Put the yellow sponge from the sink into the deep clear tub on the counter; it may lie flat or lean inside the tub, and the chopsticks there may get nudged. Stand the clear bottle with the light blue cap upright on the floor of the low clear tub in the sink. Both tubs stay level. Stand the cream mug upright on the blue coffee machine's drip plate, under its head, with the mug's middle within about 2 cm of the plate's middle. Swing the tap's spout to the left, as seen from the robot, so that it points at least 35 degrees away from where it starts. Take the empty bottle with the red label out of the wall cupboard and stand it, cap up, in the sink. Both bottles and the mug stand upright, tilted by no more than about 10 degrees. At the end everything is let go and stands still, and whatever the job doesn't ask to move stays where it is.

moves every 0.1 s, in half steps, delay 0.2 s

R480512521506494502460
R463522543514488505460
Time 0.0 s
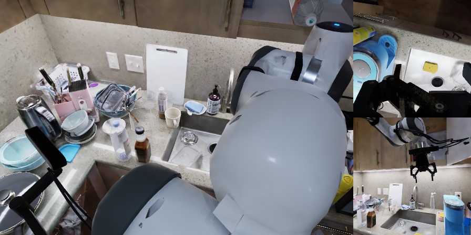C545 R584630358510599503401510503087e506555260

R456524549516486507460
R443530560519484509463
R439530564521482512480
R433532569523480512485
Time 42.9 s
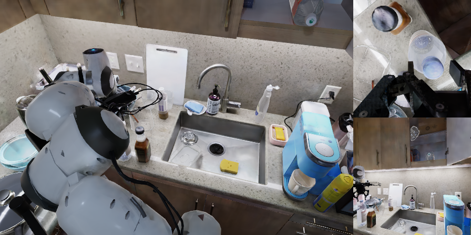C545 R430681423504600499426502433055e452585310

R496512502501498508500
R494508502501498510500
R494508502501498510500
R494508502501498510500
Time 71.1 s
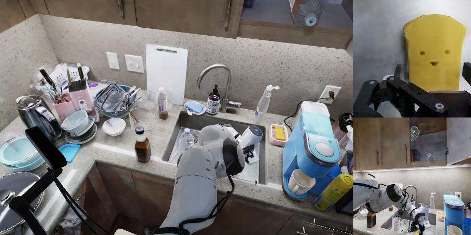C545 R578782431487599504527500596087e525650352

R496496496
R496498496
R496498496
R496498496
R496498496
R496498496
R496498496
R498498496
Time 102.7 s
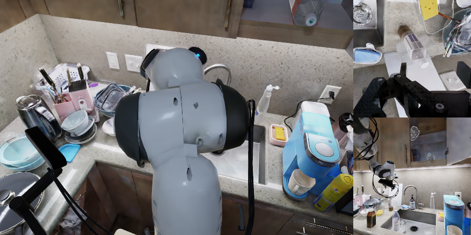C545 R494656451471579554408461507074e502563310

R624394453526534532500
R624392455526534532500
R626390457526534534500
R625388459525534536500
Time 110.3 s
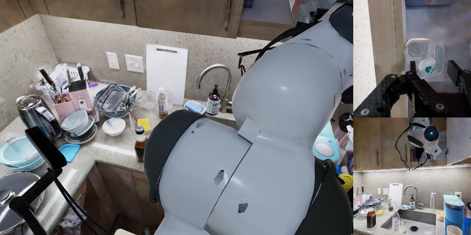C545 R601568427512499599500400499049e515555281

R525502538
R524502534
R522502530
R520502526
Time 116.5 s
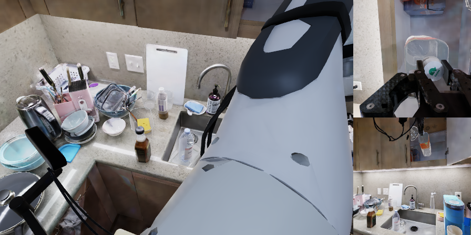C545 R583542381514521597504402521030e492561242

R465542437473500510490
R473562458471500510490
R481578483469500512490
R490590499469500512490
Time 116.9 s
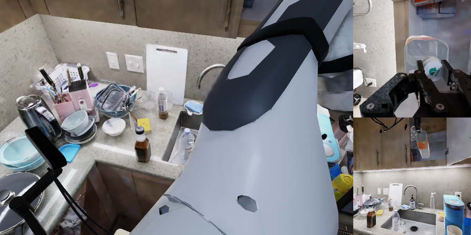C545 R578545372513533594507405532030e485564239

R497598512469500512490
R504598520467500512490
R508600525467500512490
R514574523475502510490
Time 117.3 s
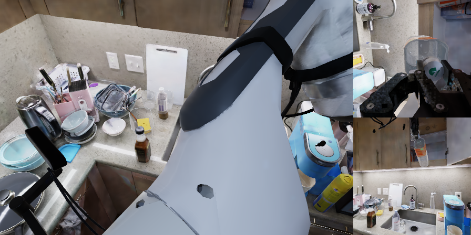C545 R574559370511549586512413548030e481565241

R516574527475502510490
R516578527473500510490
R512588529469500512490e531474544
R512568525477500508490
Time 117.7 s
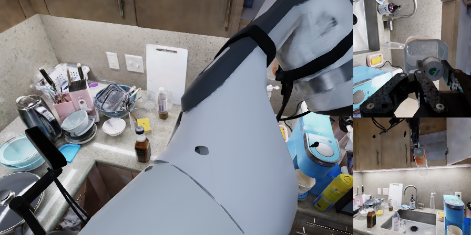C545 R574571373510561578515421560030e482563246

R514570529477500510490
R512574533475498510490
R509584535473498512490
R510566533477498510490
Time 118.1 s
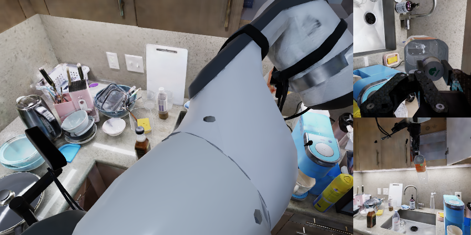C545 R575582376508570571518429568030e484561250

R513566537477500510490
R515568539475500510490
R515576543473500510490
R515560539479500508490
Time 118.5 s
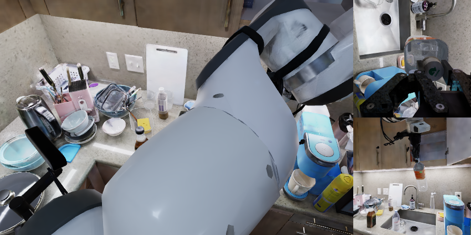C545 R574594380505579561520439577030e487558255

R519562544479498508490
R521564546479498510490
R520572550475500510490
R517558543479500510490
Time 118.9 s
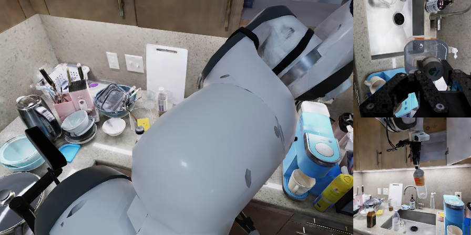C545 R574605384503585552522449583030e491556261

R518562550479500510490
R518564552479498510490
R518572556477498510490
R516558549481500509490
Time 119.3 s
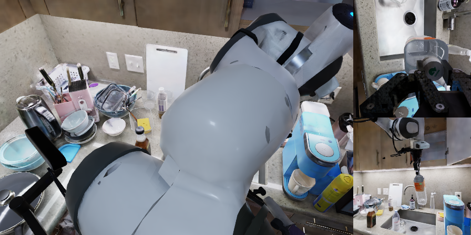C545 R575615389501590543523458588030e497555269

R518560554483500509490
R518564557481500511490
R519570562479500510490
R518558554483500509490
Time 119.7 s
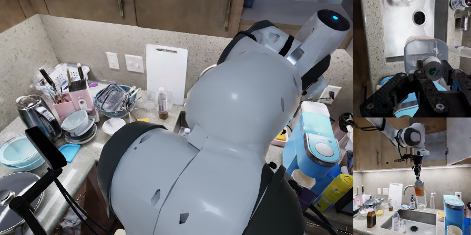C545 R575626395498594533524468592030e504554278

R518562559483498509490
R517566561483498511490
R515574565481500511490
R514560557485500509490
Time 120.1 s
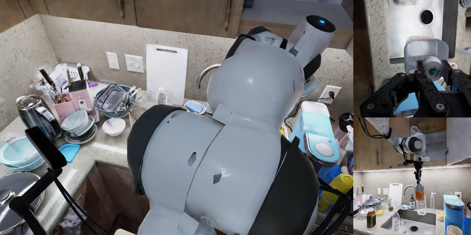C545 R576635401497597526525476594030e510555286

R512568559485500509490
R512572557485498509490
R510582559483498509490
R510568549485498509490
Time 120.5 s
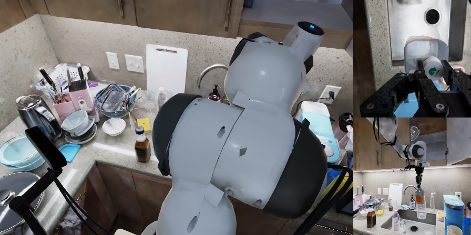C545 R577646408494598518526484595030e518558296

R510574549487500509490
R511580547487500509490
R509588545487500507490
R507574539489500507490
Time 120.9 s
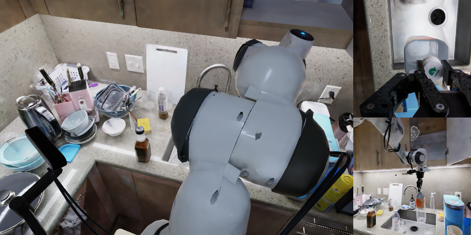C545 R578656413492599512526490596030e524562304

R507580539490500505490
R509586537492500505490
R511596537492500503490
R512582533494500504490
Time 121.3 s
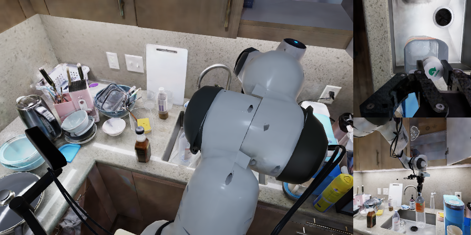C545 R578666416490599508526495596030e529566310

R512588529494500504490
R512592525
R512600523
R511584519
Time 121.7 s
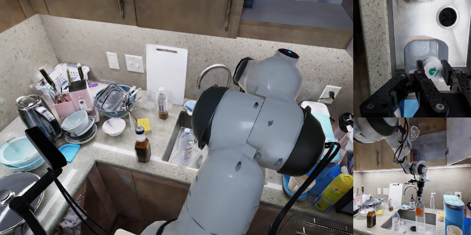C545 R578677419489599505526498597030e532571316

R511582515
R509574511
R511568509
R510564507
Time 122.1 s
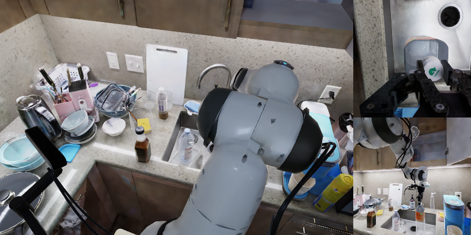C545 R578688421488599505526499597030e535575320

R510558505
R508550505
R508542503
R508538503
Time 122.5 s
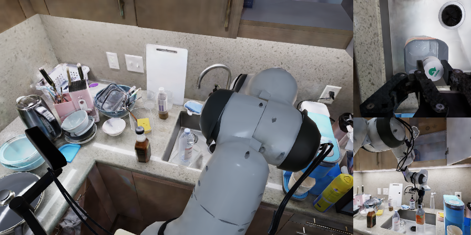C545 R578696422488599505526499596030e537578322

R508536503
R508538503
R508540501
R508536501
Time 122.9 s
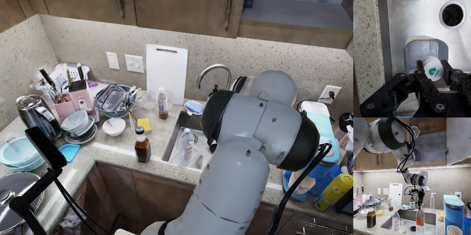C545 R578699422488599505527499596030e538579323

R508532501
R508526501
R508522501
R508520501
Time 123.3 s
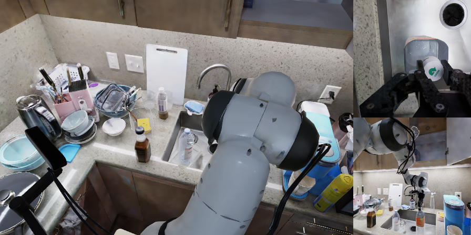C545 R578701422488599505527499596030e538580324

R508518501
R508518501
R506512504
R504506506
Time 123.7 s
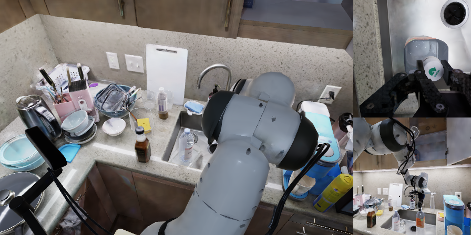C545 R579702421489599504527499596030e538581325

R504500506
R502498502
hold
R498496498
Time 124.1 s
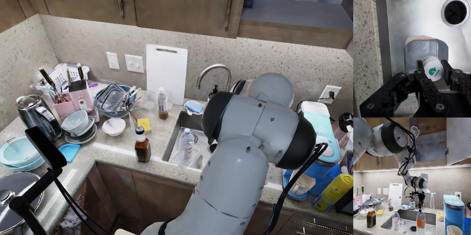C545 R579704422489599504526499597030e538582326

R496498498
R496498498
R496498498
R496498498
R496498498
R496498498
R496498498
R496498498
R498498498
R498498500
hold
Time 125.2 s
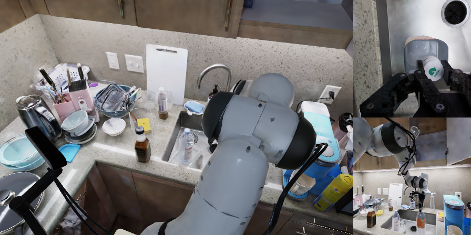C545 R579704422489599503526500597030e539582326

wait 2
R498504500
R498510500
R498510498
R498516498
R498522498
R498524498
R500528500
R500530500
R502528502
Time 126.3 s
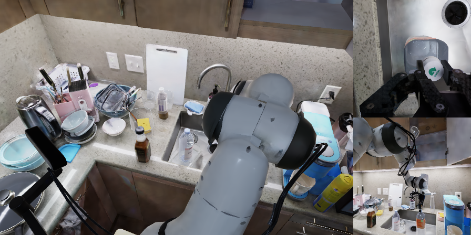C545 R579705422488599503526500597030e539582326

R502530504
R504530504
R504528506
R504528506
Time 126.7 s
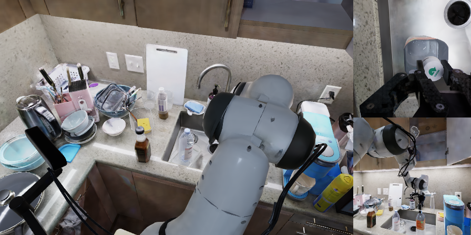C545 R579707421487599502526501597030e539583327

R504530506
R504526506
R504522506
R500500500500500500490
